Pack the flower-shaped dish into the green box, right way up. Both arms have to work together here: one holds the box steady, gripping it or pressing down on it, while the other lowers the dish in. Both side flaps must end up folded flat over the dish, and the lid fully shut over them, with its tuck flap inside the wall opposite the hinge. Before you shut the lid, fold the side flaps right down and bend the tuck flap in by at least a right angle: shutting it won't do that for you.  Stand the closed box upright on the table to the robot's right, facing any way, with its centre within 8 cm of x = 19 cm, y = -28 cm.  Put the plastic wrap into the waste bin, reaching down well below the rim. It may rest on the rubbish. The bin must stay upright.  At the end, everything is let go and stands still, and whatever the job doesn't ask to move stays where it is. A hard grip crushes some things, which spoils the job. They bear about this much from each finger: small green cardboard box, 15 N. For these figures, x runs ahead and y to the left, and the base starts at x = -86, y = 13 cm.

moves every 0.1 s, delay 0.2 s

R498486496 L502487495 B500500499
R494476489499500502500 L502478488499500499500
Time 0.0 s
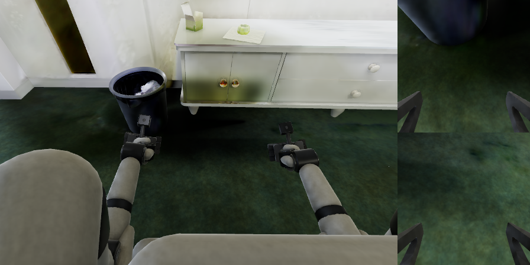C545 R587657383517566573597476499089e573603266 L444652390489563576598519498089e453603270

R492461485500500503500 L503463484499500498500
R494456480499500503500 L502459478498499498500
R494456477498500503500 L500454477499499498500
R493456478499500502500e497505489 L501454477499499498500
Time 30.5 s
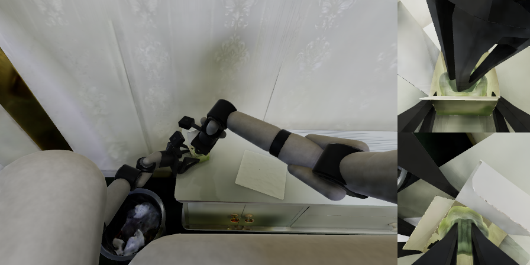C546 R499644362470594518553500585013e565574295 L497646359585534540543500409057e438596257

hold
R501492500
R501484500
R501476499
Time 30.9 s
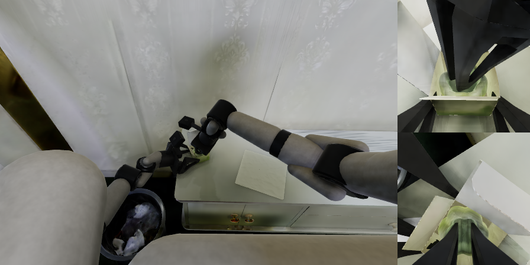C546 R499644362470594519553500585013e565573295 L497646359585534540543500409057e438596257

R502470498
R503471499
R504476499
R504487498500506505517
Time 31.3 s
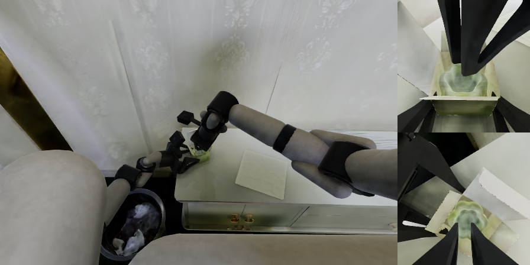C546 R499634360470594519552499585013e568573295 L497646359585534540543500409057e438596257

R503493499501511509517
R505502496501513510525
R503506492500513511517
R502504493500513512524e504527477
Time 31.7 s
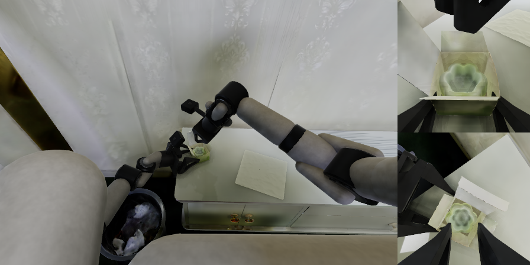C546 R500629362464589527563501578035e570578291 L497646359585534540543500409057e438596257

R502501495500513511517e502523478
R502500497501513511524
R501500497502513512517
R498500496502512513524
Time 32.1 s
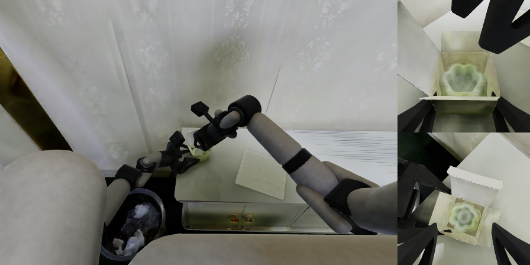C546 R503630361458583537576510564065e570590281 L497646359585534540543500409057e438596257

R498499497502512513517
R498499498501508508509e487516481
R496499498499502504500e490507492
R496497499
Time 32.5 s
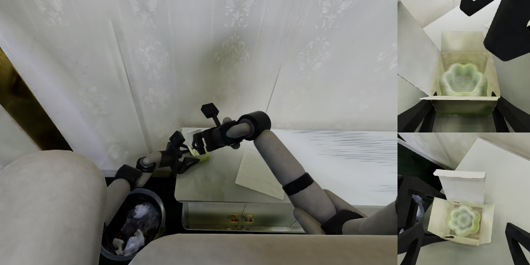C546 R503630360453575547583519552088e568598272 L497646359585534540543500409057e438596257

R499497500
R500497501
R500497501
hold
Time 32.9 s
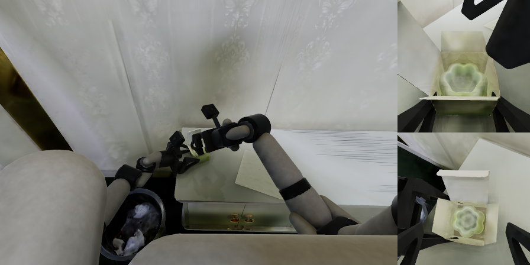C546 R503630360452575546583521552088e566599271 L497646359585534540543500409057e438596257

hold
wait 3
R500504502
R501508504500499500500
R501511504
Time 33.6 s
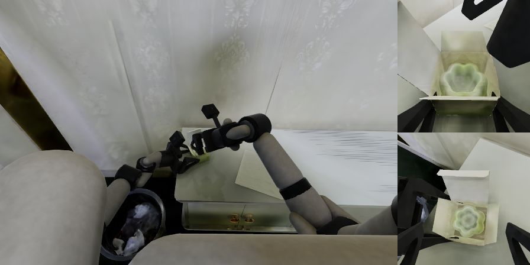C546 R502630360451575546582521553088e566599271 L497646359585534540543500409057e438596257

R501513502501499498500
R494509497501500498500
R485503492501500498500e484507492
R488499495e484507493
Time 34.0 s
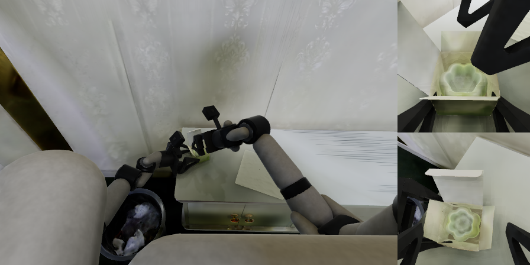C546 R502634361452575546582520553088e566599271 L497646359585534540543500409057e438596257

R491502494503499496500
R497504497506499492500
R499506499507500489500
R502506501508501488500e492503495
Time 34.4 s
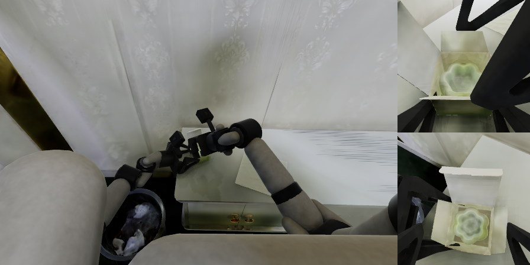C546 R499635360457576549583512554088e562601269 L497646359585534540543500409057e438596257

R503503501505500493500e493504494
R502502499
R502501499499499501460
R502501500500500500460
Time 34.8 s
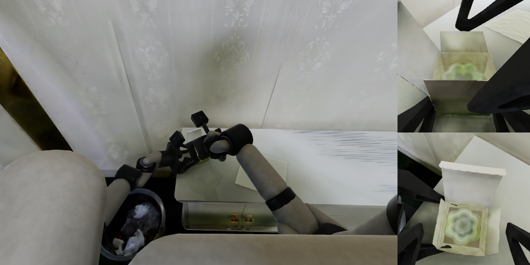C546 R500636360465576555584500554088e561601268 L497646359585534540543500409057e438596257

R502501500500500500460
R501500499500500500467
R501500499500500500484
R500500500
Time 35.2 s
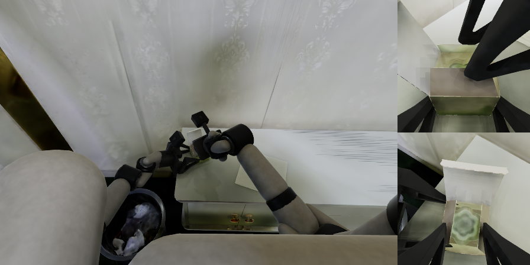C546 R500636360465576555584500555026e561602268 L497646359585534540543500409057e438596257

hold
hold
hold
R500503500
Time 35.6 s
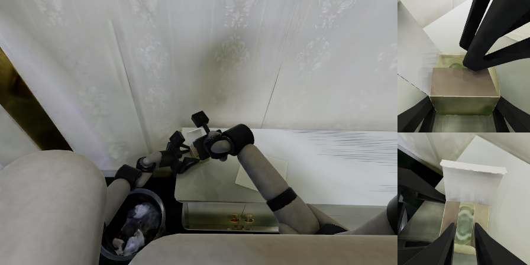C546 R500636361465576555584500555021e561602268 L497646359585534540543500409057e438596257

R500506500
R500506500
R500508499e494503495
R499508499e493504494
R498506498
R497501500
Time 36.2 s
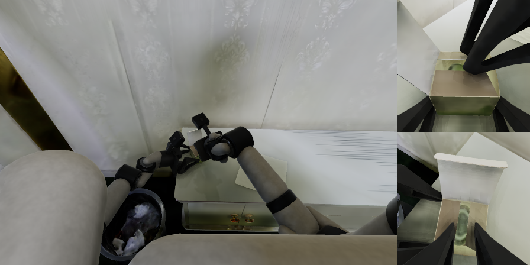C546 R501639360465576555584499554021e561602267 L497646359585534540543500409057e438596257

hold
hold
hold
hold
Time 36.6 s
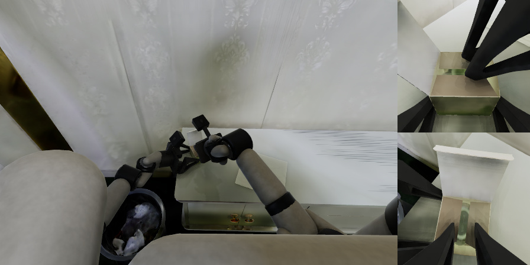C546 R501639360465576555584500554021e561603266 L497646359585534540543500409057e438596257

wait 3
R501493500502494502500
R501486500505488505500
R505482500507485505500
R503479500507484506500
